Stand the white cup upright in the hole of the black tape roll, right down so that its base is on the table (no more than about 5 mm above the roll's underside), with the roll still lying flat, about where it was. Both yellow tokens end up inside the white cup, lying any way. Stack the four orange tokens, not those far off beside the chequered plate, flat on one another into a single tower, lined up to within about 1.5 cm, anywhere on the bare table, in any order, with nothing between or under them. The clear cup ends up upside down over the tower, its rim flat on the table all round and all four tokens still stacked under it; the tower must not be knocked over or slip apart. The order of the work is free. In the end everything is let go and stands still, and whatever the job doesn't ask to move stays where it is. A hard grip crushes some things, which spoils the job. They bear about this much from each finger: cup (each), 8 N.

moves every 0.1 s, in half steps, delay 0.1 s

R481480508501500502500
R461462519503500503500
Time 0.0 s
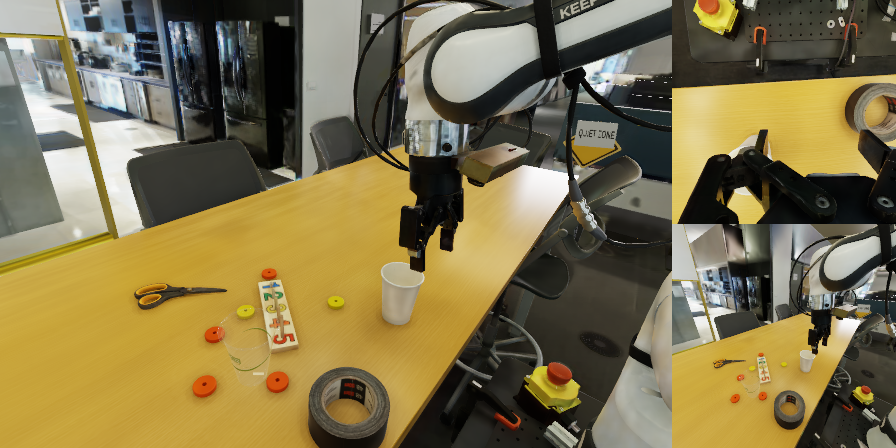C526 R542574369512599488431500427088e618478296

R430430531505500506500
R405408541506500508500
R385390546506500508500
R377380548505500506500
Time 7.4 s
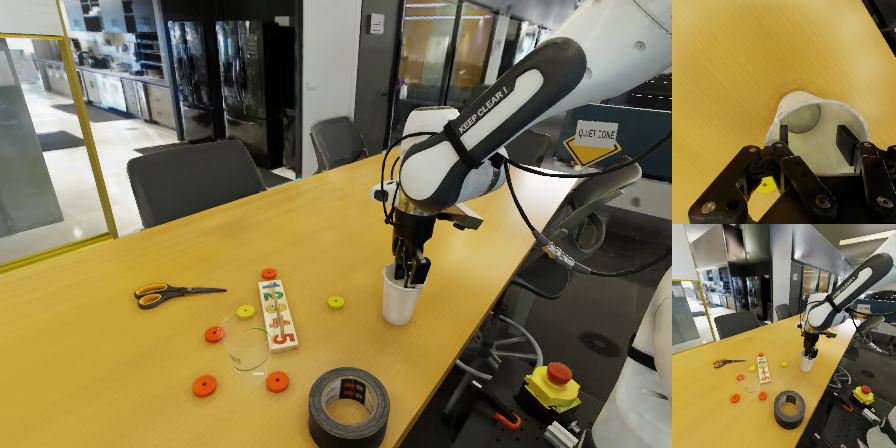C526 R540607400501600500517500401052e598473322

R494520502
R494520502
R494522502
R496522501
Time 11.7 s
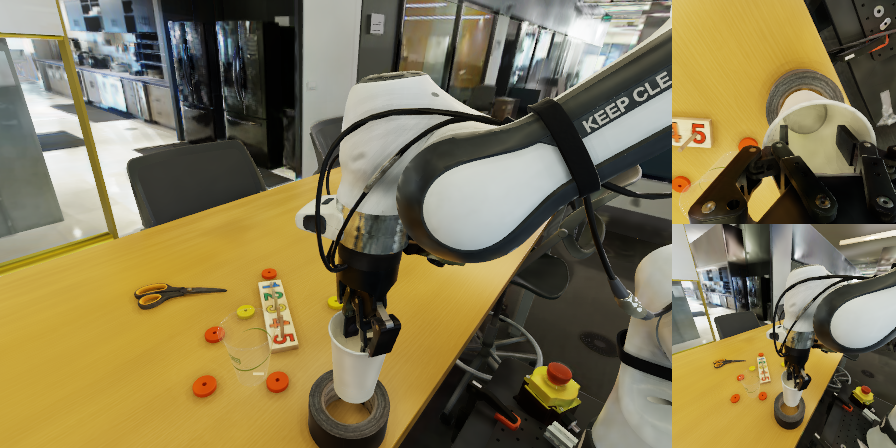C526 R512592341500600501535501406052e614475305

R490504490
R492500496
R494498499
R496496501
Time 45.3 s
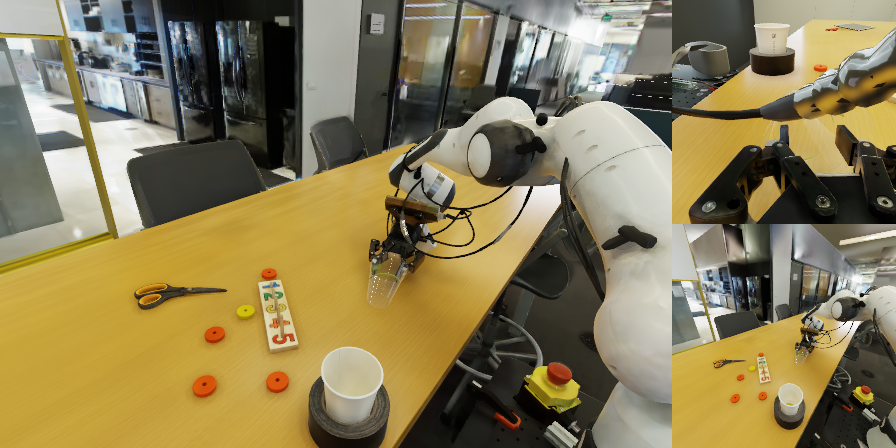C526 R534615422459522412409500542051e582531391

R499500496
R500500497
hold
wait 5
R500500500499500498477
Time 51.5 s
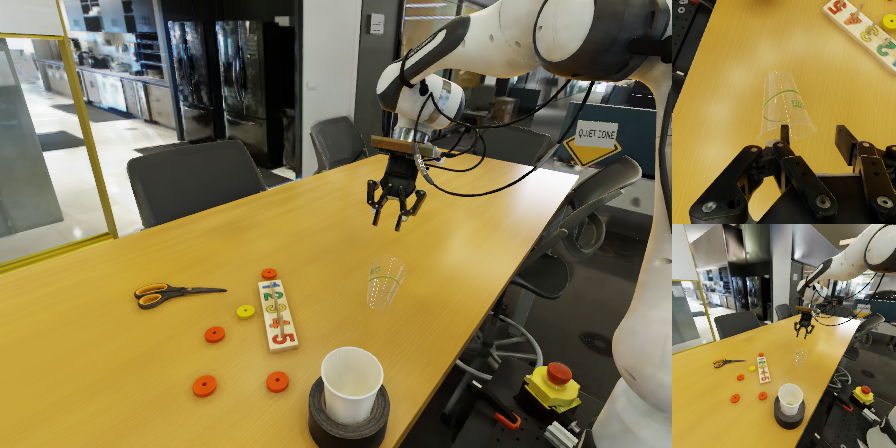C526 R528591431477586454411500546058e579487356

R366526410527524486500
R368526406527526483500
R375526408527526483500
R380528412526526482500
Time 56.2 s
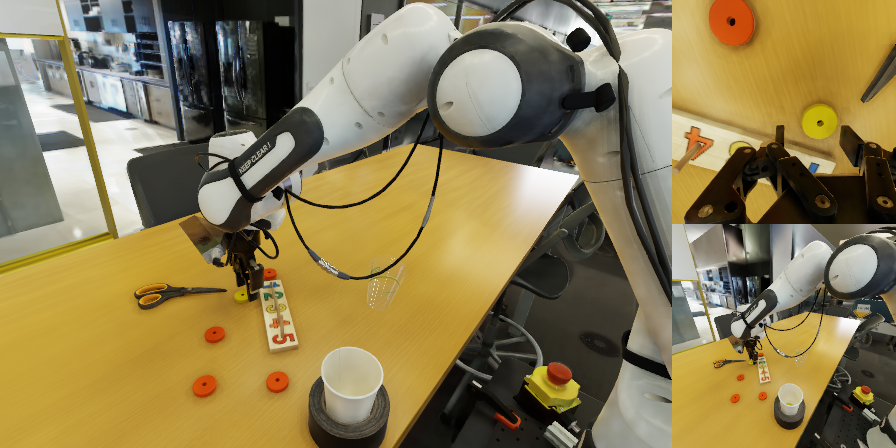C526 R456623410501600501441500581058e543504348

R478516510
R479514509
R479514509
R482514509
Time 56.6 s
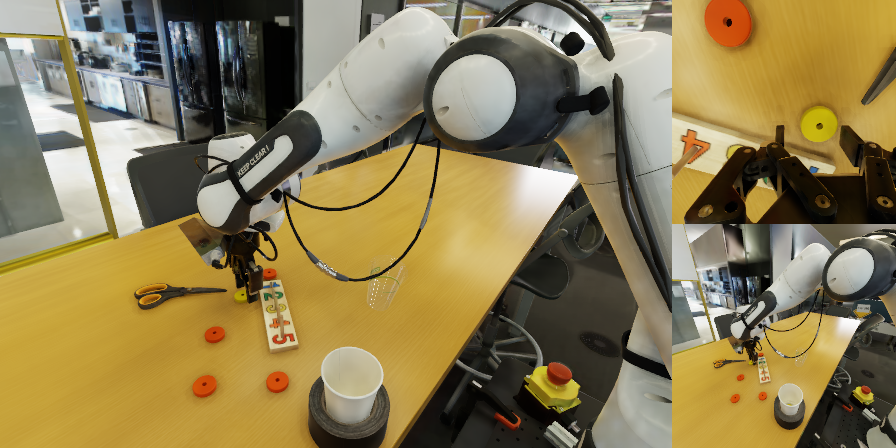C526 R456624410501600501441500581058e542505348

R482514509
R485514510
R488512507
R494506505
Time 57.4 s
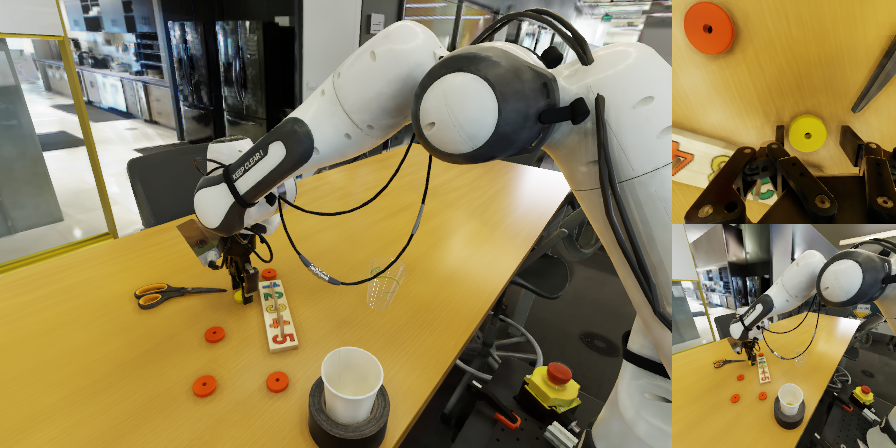C526 R453626412499600500442500581058e540508349

R506496495
R506496495
R506496495
R505496496
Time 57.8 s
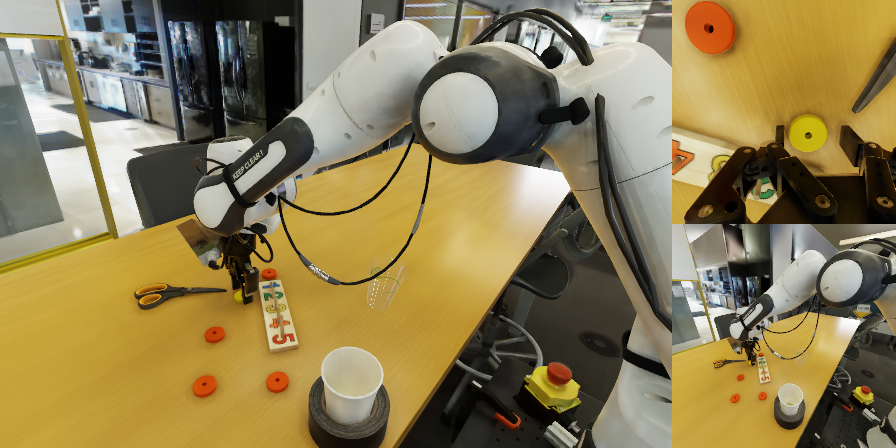C526 R453626412499600500441500581058e540508349

R505496496
R503496497
R502494496
R502496496
R503496497
hold
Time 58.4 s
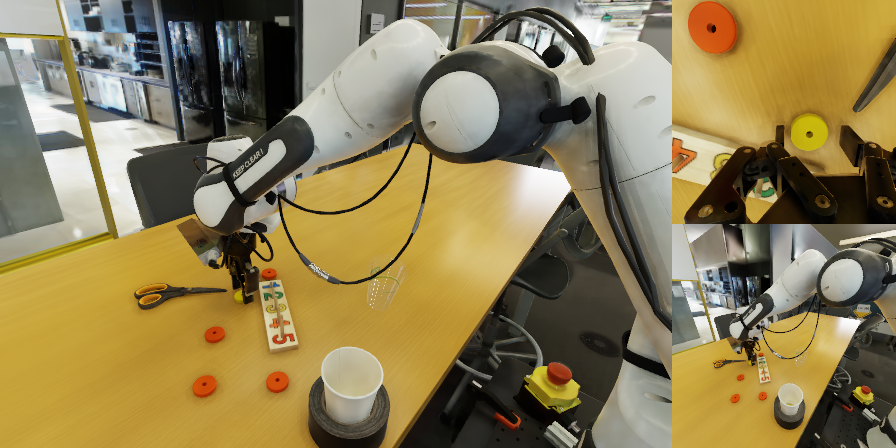C526 R453625412500600499441500581058e541508349

R503500497
R503502497
R503502497
R503502497500500500460
R502500499500500500460
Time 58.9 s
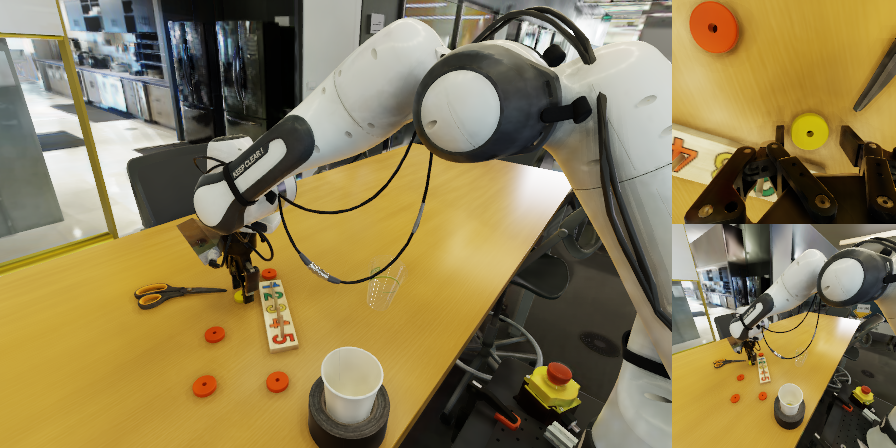C526 R453625412500600499441501581057e541508349

R499500498501500502460
R499500498501500502460
R497500500501500502464
R498500501501500502464
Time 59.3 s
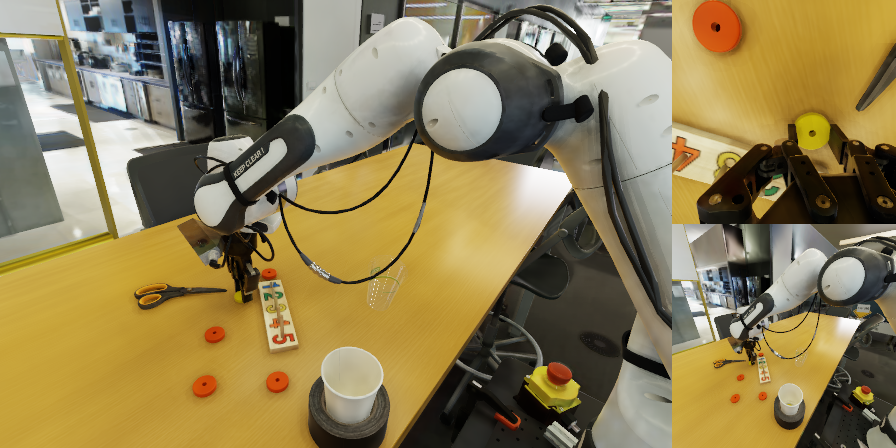C526 R454625411500600499441501581037e541507349

R497500503503500500464
R497502503
R497502503
R497502503
hold
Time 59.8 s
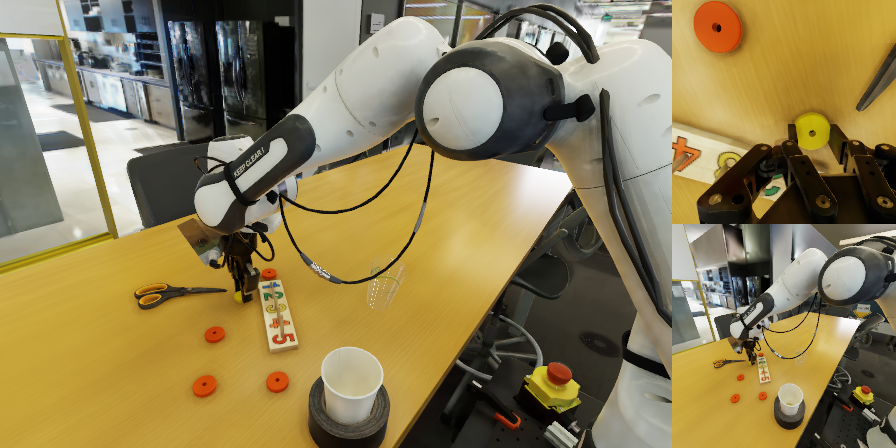C526 R454625411500600499441500581037e541507349

R498474501
R503444500
R517410483502496499490
R537384463500492497490
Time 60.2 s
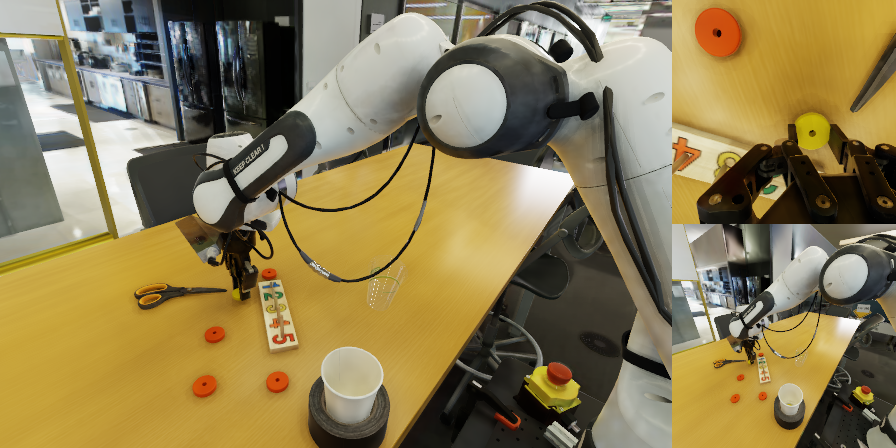C526 R452621411498600500441498581037e543504347

R569386426499484496490
R597396397498476494490
R619420374498472494490
R630438362498470494490
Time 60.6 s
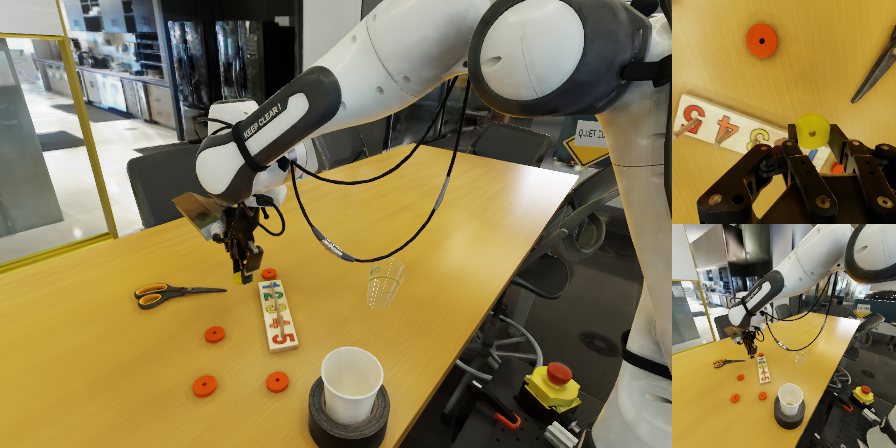C526 R459605401498600500434498575037e553492340

R634450357499468496490
R631454359502466499490
R629456363503466500490
R626454366503466500490
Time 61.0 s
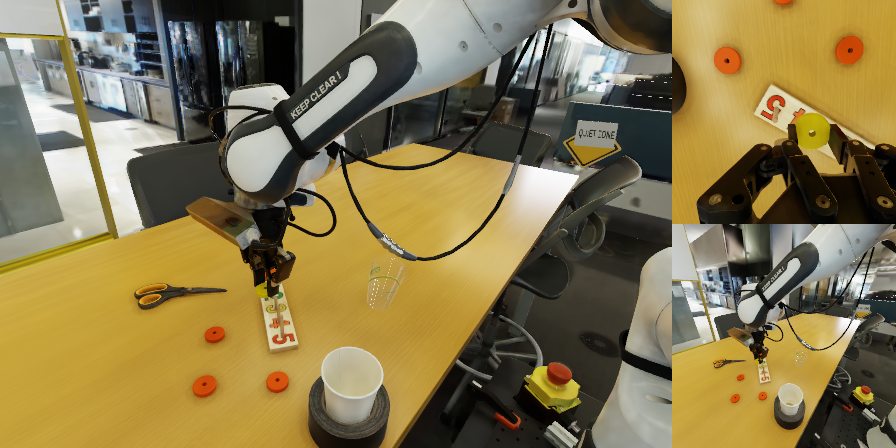C526 R476599380500600498424501564037e570480329

R622452368504468502490
R619450371504468502490
R618450372504468505490
R619452374503466503490
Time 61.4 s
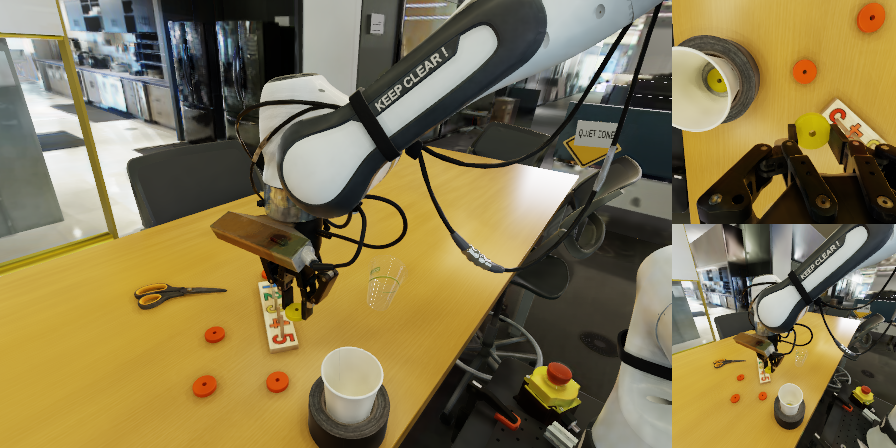C526 R492594359501600498415502552037e590474318

R613464381503468503490
R606474389501472502490
R579498419501480502490
R553518447500486500490
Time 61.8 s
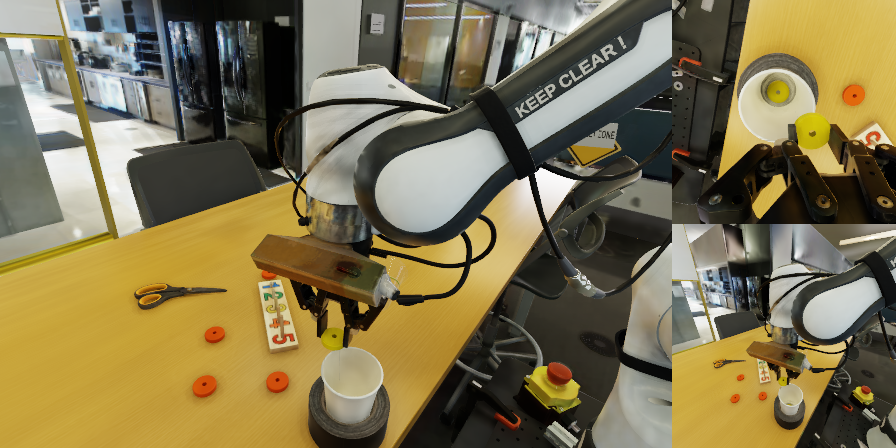C526 R505591344500600500408500540037e607474310

R528516475498492501490
R507508492
R492498499
R487492500
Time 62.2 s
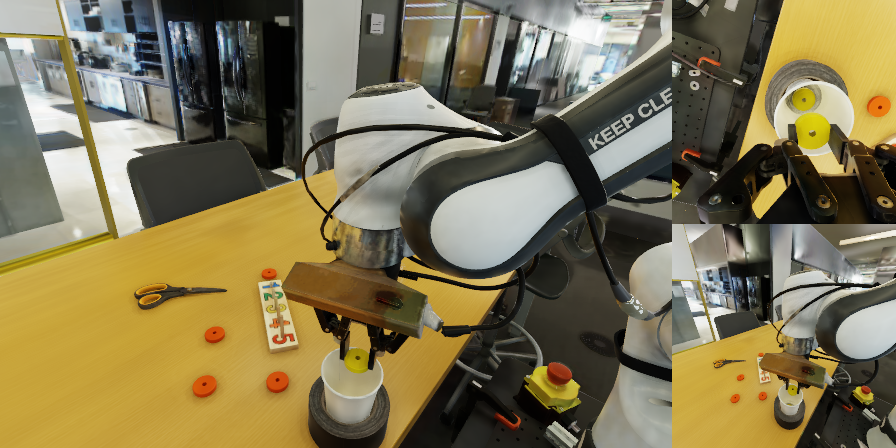C526 R512594339501600501407500536037e614475308

R486490501
R488490502
R490490503
R493492503
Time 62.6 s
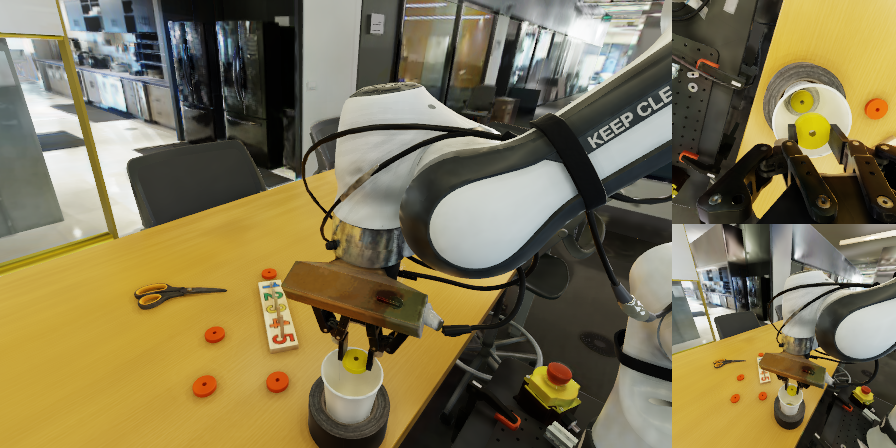C526 R511594339499600500407499536037e614475308

R495494504
hold
hold
R504502502
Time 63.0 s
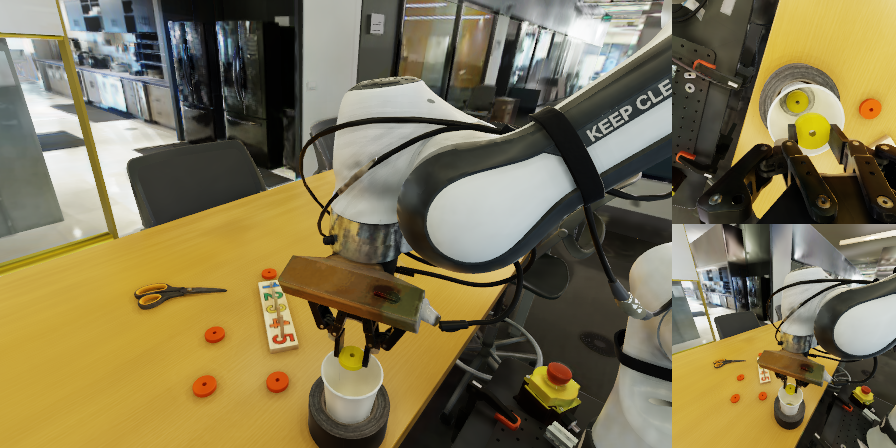C526 R510593339498600500407498536037e614475308

R504502502
R504502502
R503502500
hold
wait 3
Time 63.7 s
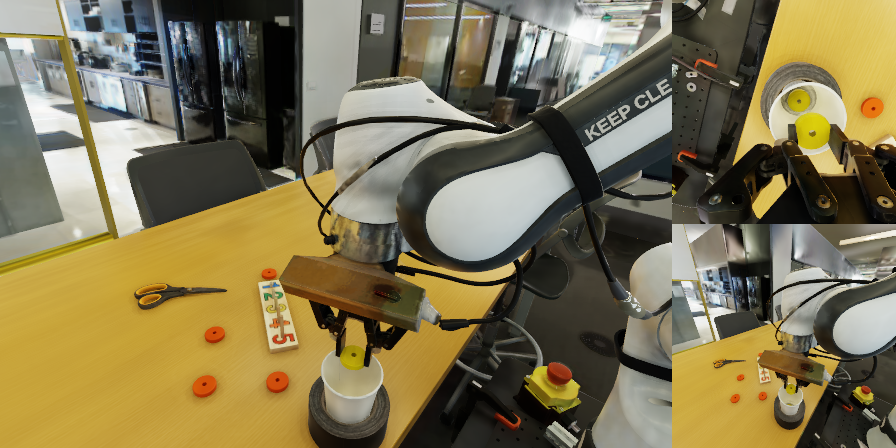C526 R511593339499600500407499536037e614475308

hold
R499522498
R499544498
R497562497
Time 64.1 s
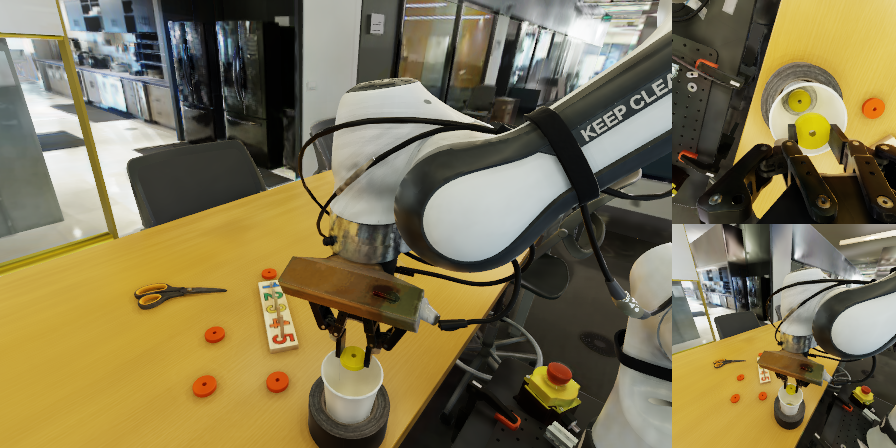C526 R511594339500600499407501536037e612475308

R496576498
R496574498
R497566500
R497548500
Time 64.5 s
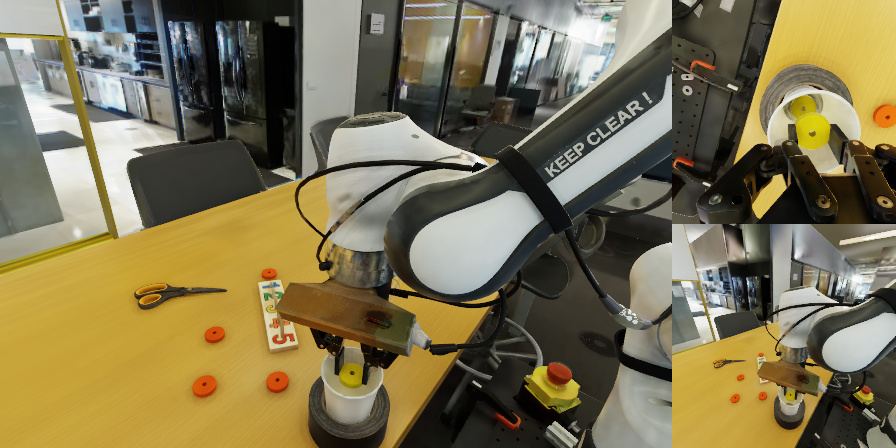C526 R511604339502600498407502536037e605473311

R497536500
R497522500
R499512498504500505490
R499508498504500505490
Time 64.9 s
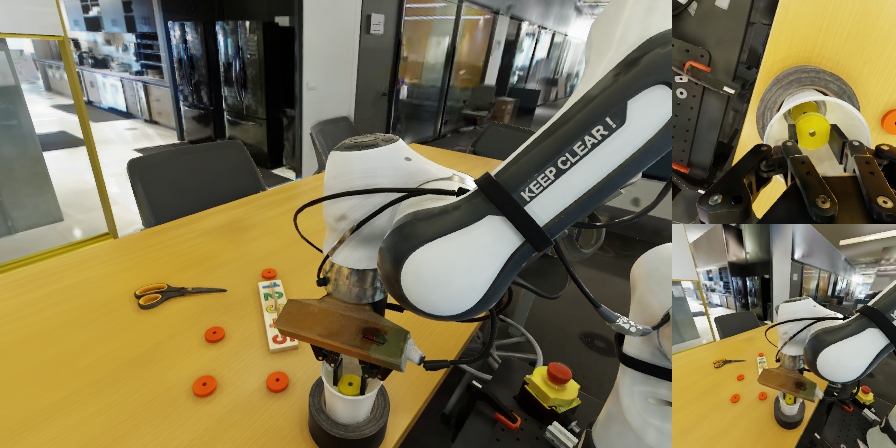C526 R510607339502600498407503536037e601473312

R499506498504500505490
R499504498504500505490
R499504498504500505490
R500504500504502505490
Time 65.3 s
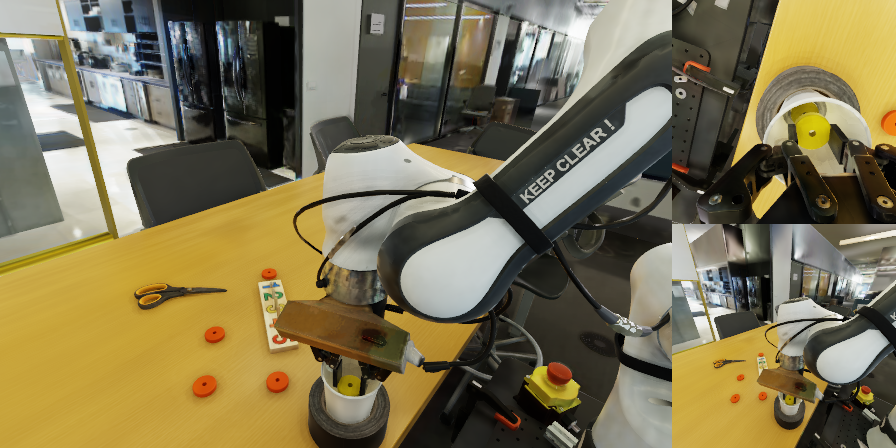C526 R510608339501600499406502535037e601473312

R503504500
hold
hold
hold
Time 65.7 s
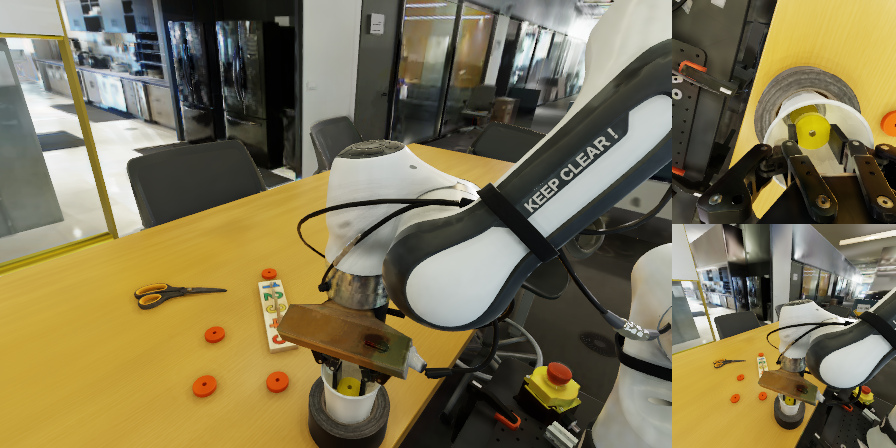C526 R510609339500600499407500536037e601473312

R500496500
R500494500
R501496502
R501496502
